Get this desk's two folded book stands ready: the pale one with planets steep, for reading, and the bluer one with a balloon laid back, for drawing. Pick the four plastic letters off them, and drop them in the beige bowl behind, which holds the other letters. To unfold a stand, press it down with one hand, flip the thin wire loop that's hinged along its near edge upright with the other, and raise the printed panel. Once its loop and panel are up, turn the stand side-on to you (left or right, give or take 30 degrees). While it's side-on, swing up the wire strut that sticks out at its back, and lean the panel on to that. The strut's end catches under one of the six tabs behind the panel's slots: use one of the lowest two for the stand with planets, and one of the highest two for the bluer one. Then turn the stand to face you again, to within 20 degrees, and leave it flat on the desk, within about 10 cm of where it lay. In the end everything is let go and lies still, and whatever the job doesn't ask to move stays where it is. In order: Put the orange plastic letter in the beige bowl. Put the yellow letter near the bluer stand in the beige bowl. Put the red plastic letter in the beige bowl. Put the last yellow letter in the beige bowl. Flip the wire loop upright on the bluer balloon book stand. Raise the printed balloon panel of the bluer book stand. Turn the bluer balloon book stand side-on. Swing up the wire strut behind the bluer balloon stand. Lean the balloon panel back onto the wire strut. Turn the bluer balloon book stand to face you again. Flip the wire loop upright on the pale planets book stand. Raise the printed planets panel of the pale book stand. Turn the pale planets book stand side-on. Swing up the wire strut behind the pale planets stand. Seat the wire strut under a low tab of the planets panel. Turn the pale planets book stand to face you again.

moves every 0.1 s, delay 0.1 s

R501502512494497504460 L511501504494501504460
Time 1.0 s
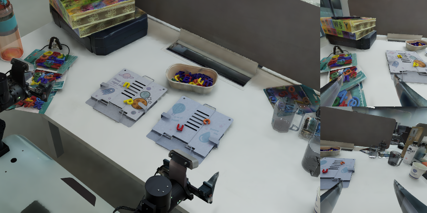C544 R531723425568506573573485433088 L409728520554514583584499446088

R503503523488494507460 L523503508489502509460
R504499532488493507467 L531498513490501508466
R504497536491493505487 L534496515492500506485
R504499534493494504500 L531497514493500505495
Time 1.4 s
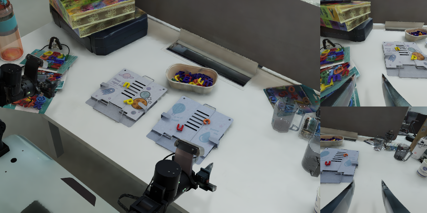C544 R532727436561527575579483442042 L420732523554536576582501442041

R504499533493495504500 L531498514493500505500
R505500535492494505500 L533500515492500506500
R505501533492495505500 L532501513492500505500
R504503533492494505500 L531503512491500506500
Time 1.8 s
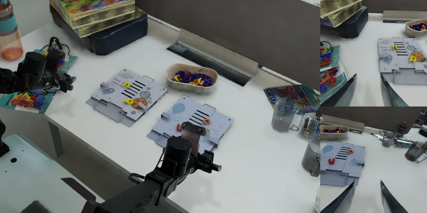C544 R535729448554541574584483449042 L432733528551548571581501441041

R502505535491494506500 L531506512490500507500
R502506532491494506500 L529507511491501507500
R502507532490494507500 L530508511491501507500
R502509533489494507500 L532509511490501508500
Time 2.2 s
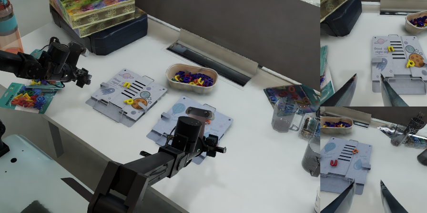C544 R536732460545554571589484456042 L444736533547561564580501440041

R501509531490494507500 L530508510490501507500
R501510531490494507500 L529510509489501508500
R502510532489493507500 L531511509489502508500
R501510530490493506500 L529511508489502508500
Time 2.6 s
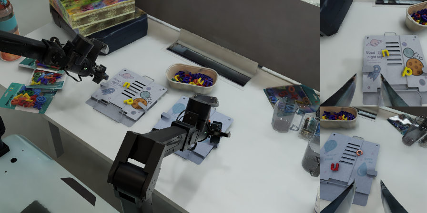C544 R538735472536566566592486464042 L455739538542572556579501439041

R500511529489493507500 L528513508489502508500
R500512531489493508500 L528515508489501509500
R500512529489494507500 L526515507490501508500
R499513525490494507500 L517514504490501508500
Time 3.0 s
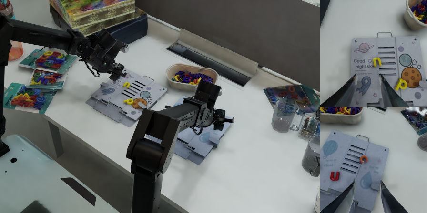C544 R540739484525577559595490472042 L468744542535582545578501437041

R499512522491494506500 L510513502490501507500
R498511519492495506500 L506511500491501507500
R498509516493496505500 L504510499493501506500
R497505511495497504500 L502506500495501504500
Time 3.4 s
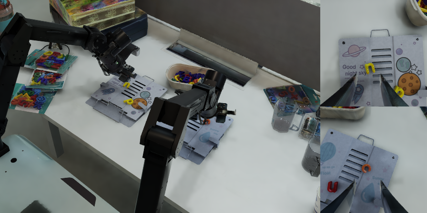C544 R541745494516585550598494479042 L473750543528590534576500436041

R497505507495496504500 L499502500497500502500
R497505505495496504500 L498499500
R497506504495496504500 L498498500
R497505503495497503500 L499498500
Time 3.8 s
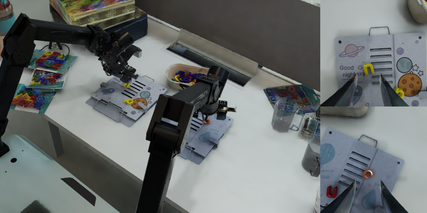C544 R541747496512588546598496482042 L474751543527591532576500435041

R498504503495497503500 L499498500
R497504503496497504500
R497504503496497504500
R497502501497498503500
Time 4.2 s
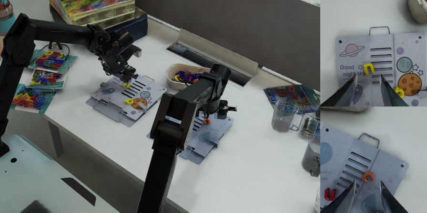C544 R541750498507591540599499485042 L473751543526591531576500435041

R497499499
R497497499
R498497500
R498497500
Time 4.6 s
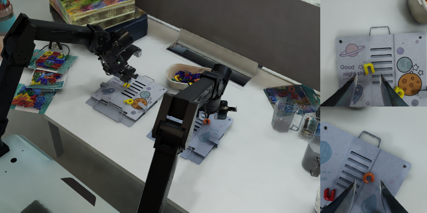C544 R541750498506592539599500485042 L473751543526591531576500436041

R498497500
R498498500
R499498500
hold
hold
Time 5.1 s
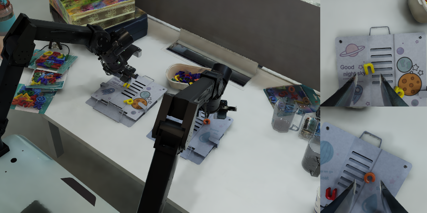C544 R541750498505592539599501486042 L473751543526591531576500436041

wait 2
L500504501499496501492
L501508502498492502492
R501506500501503500492 L500513502497490503500
R502514500501506500492 L498516500497489504500
R502517501501505499500 L498516499498493502500
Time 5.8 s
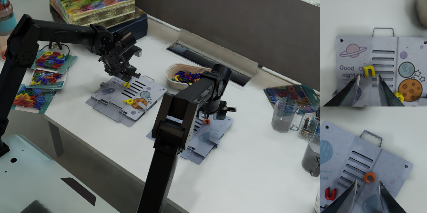C544 R541752498505592539599501485037 L474753544522592531582499443033

R502516502500503499500 L499517499499496501500
R501511502 L500514500
R501509501 L500510500
R501507500 L500506500
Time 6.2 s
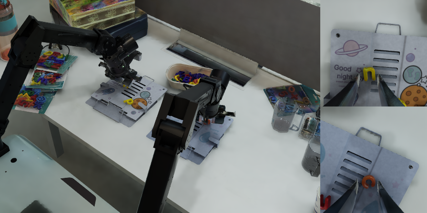C544 R541755498506592540598501482035 L473757544520593531585499447033

R501506500 L500505500
R501506499499501499472 L499505500501500501474
R501506499499501499472 L499505500501500501474
R501504500500501499484 L499504500501500501486
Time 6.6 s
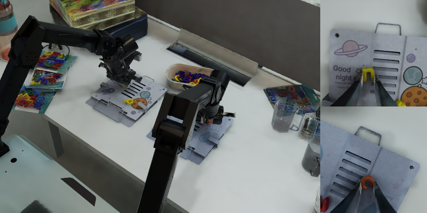C544 R541756499507591540598500482021 L474758544520593531585499447019

R500504499499501500486 L498503499500500502489
R500503498499501500486 L498503499500500501489
R500503498499500500486 L498503499499500501489
R500494498 L499493499
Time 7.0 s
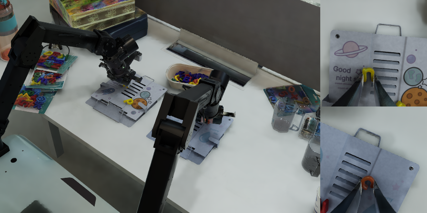C544 R541756499508591540598500481021 L474758544520593532585500447019

R500485498 L499484499
R499469498 L499468499
R500455502 L501455500
R500465502 L501464500
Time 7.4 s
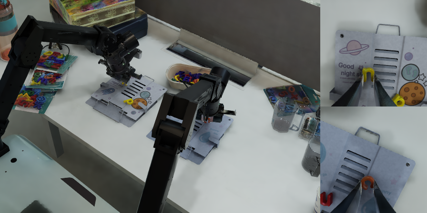C544 R541750498507592538598500481021 L473750544518594531585501447019

R499480501 L501481500
R499492500 L500494499
R500492501 L501495500
R500492502 L502494501
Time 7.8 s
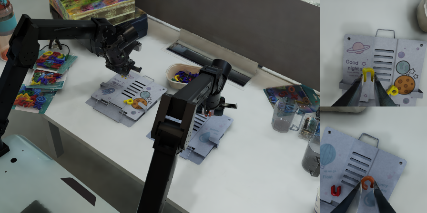C544 R541746498507592538598500481021 L473747544518594531585501447019

R500492502 L502494501
R500493502 L502495500
R500494502 L501496500
R500496502 L501496500
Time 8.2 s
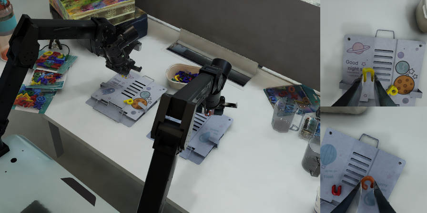C544 R541745498508592538598500481021 L473746544518593531585501447019

R500498502 L501498500
hold
hold
hold
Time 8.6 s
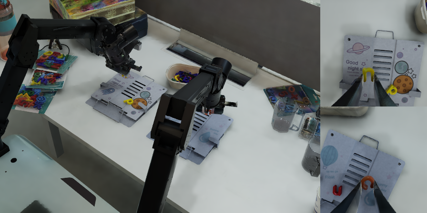C544 R541745498508592539598500481021 L473746544519593531585500447019

R499494511505501499490
R497489523510502498490
R495488535512502498490
R494490539511502498490
R496495537509502498490
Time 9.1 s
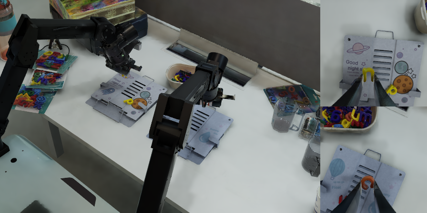C544 R540739509511585551598500480021 L473746544519593531585500447019

R496502535507502498490
R497503537508503498490
R498503536508503498490
R497504536508503498490
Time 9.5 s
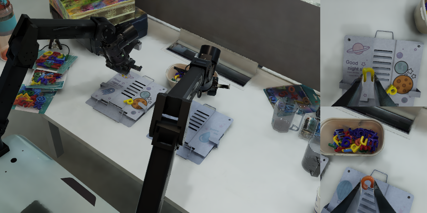C544 R538739521513580558598500479021 L473746544519593531585500447019

R498505537509503498490
R497506536508503498490
R498508534508502498490
R498509529507502498490
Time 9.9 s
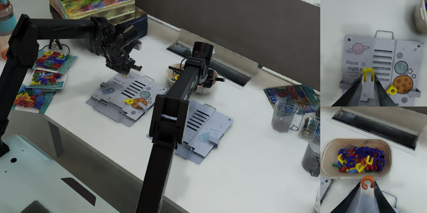C544 R535741535516572567597500477021 L473746544519593531585500447019

R500509525506502498490
R500507521505503498490
R500506517504502498490
R500507513504502498490
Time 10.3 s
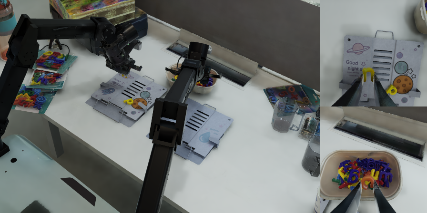C544 R534743543517567572597500476021 L473746544519593531585500447019

R501508510504502499490
R501508509505502499490
R501509508504502499490
R501508508504502498490
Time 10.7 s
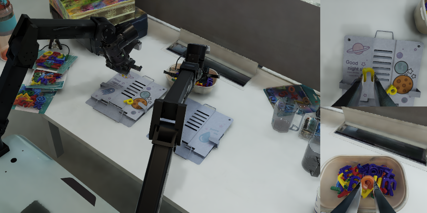C544 R534745546519564575597501475021 L473746544519593531585500447019

R501506508505502498490
R501508506503502499490
R501505504
R502503502
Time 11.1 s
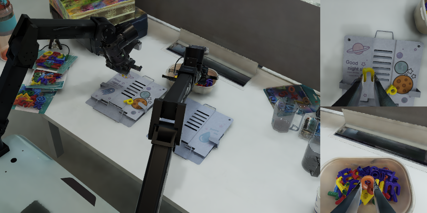C544 R534746548520560577597501475021 L473746544519593531585500447019

R501503501
R502503501
R501503501
R501503501
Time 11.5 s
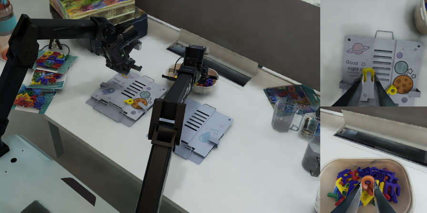C544 R534746548520560577597501474021 L473746544519593531585500447019

hold
hold
hold
hold
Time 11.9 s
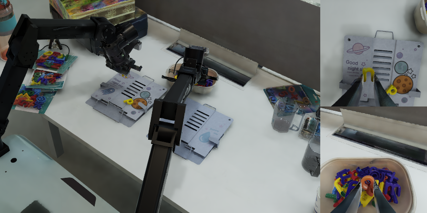C544 R534747548521560577596500474021 L473746544519593531585500447019

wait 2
R500500500500500500514
R500500500500500500514
R500500500500500500511
hold
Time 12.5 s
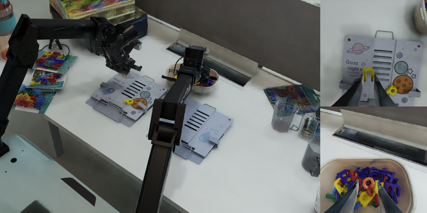C544 R534747548521560577596500474034 L473746544519593531585500447019

hold
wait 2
R497494490496499501500
R494488480492499502500
R491485468490498502500 L510496501503504497490
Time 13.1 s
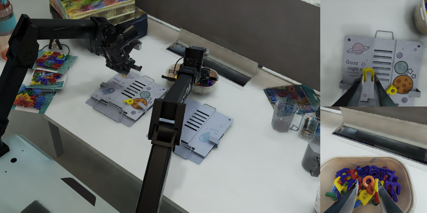C544 R534747547520563575596500474034 L473746544519593531585500447019

R490483464491498502500 L520491503506508494490
R491488467493498502500 L523490503507509493490
R491494468493498502505 L528492504507509493490
R490496466492498501505 L534494505507509493490
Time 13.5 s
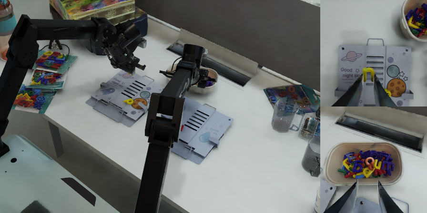C544 R530742534518571568597500474036 L481742545529589535580498440019

R490495465492498501500 L541495506507509493490
R493495477495498501500 L527500503504506496490
R493498477495498501500 L526502503504506497490
R491501471494498502500 L532501505506508495490
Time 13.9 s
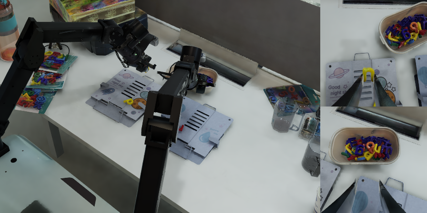C544 R528741524516576562597499475038 L493740546539584538574496433019

R490500465492498502500 L539502506507509494490
R493497477495498501500 L527503503504507496490
R493500476495498502500 L527503503504507496490
R491504470494498502500 L533504505506508494490
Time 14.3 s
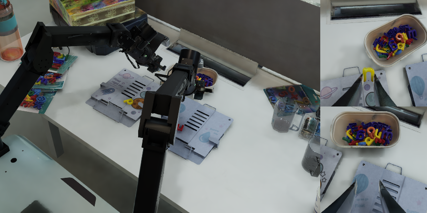C544 R525741515514581557597499477038 L504740547548578539567496426019

R489504464492498502500 L540506506507509493490
R493501477495498501500 L527505503505506496490
R493504478495498502500 L526505502505506496490
R493508476494498502500 L527505504505506495490
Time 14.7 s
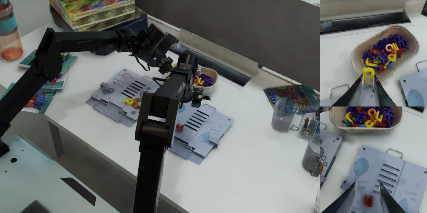C544 R523742505512585552598499478038 L515741548557572540561496421019

R492507474494498502500 L528508505505506495490
R494505478495498501500 L524508502504506496490
R495504482496499501500 L520505502504505497490
R496506485495499502500 L516505502504505496490
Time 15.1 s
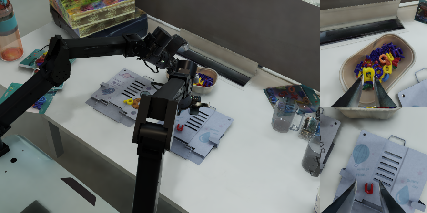C544 R521744498511588547598499479038 L524743550563567540556497417019

R496508488495499502500 L512507502504505496490
R496508489495499502500 L510507502504505496490
R497508490496498502500 L509508502503505497490
R497508490495498501500 L509508502503505497490
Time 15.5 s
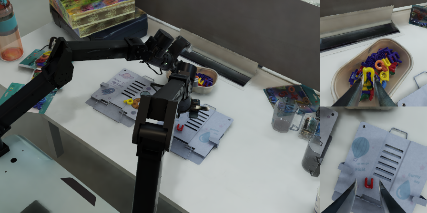C544 R520746496510589544598499479038 L528744550568562539551498414019

R497509490495498501500 L508508501503504497490
R497509490495499501500 L508507501503504497490
R497507492496499501500 L505505502502502498490
R498506493497499501500 L503504501
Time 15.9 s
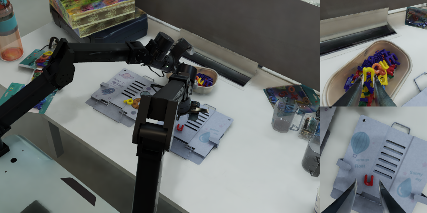C544 R520747494509591541598499480038 L530746549571559538547499412019

R498505495 L501504501
R498504495 L501505501
R498504496 L501505502
R498503496 L501504502
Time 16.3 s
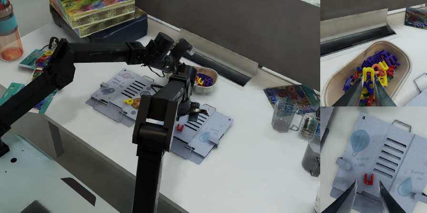C544 R519748494509591541598499480038 L530746549572559538547499412019

R498503497 L500503501
R499502497
R499501498
hold
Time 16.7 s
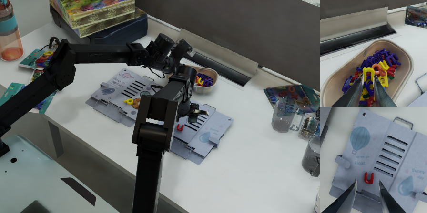C544 R519749493508592539598499481038 L531747550572559538547499412019

hold
hold
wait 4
R500511500500500500494 L500499500500500500514
R500523501500500500494 L500499500500500500514
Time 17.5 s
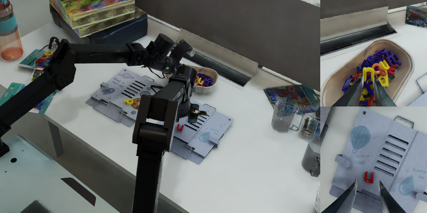C544 R519750492508592539598500481037 L530747550572559537547499412021

R500524502 L491493495498500504510
R501520503 L482487490496500508500
R501510503 L472485485496500509500
R501505503 L467487482496500508500
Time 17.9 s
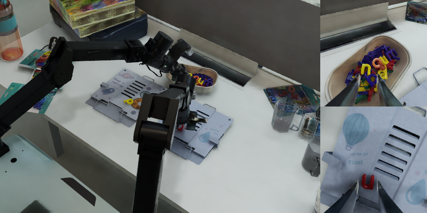C544 R519757492508592539598500481033 L526745547568564536547499412031

R501503502 L469493483496500507500
R500503502 L469496483496500507510
R500503501 L467497482496500508510
R500503501 L469498483496500507506
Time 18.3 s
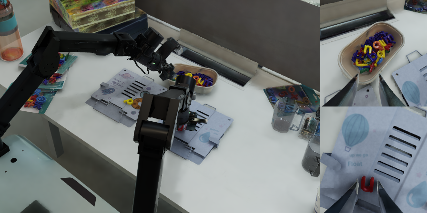C544 R519757493508592539598500481033 L514742541562571532547499411037

R500503500500500500473 L468499482496500507500
R500503500500500500473 L466502481496500508500
R499503500500500501486 L468502482496500507500
R499503500500500501488 L468504483496500507500
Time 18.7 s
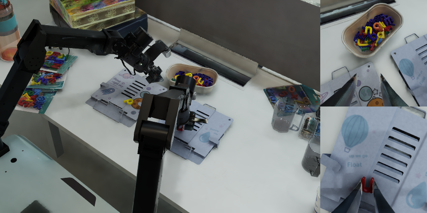C544 R519757493508591540598499481020 L502741535556578529546499411040

R499502499499500500488 L466506481496500508500
R499502499499500500488 L468506482496500508500
R500502499 L468508483496499508500
R499502499 L467511482496499508500
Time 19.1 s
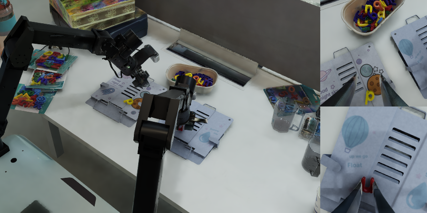C544 R519757493508591540598500481020 L489742528549584525546499411040

R499502499 L469513483496500508500
R500492499 L474517486496500509500
R500485499 L479519489495499509500
R500484499 L485516492496499508500
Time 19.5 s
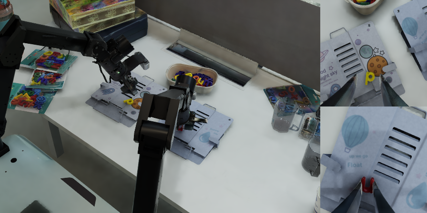C544 R519757492508592539598500481020 L481747524542588521546499411040

R501479502 L492509495498499505500
R501475503503500499490 L496505498
R502473504503500499490 L497505499
R502476504503500499490 L497505499
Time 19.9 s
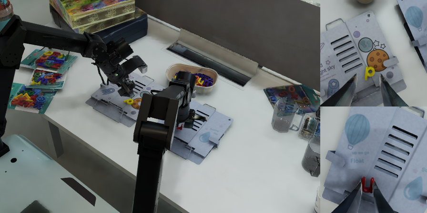C544 R519754492507593537598500481020 L479749522539590519547499412040

R502480503503501499490 L497505499
R502480503503501499490 L497504499
R502479504503500499490 L498503499
R502479504503500499490 L499502499
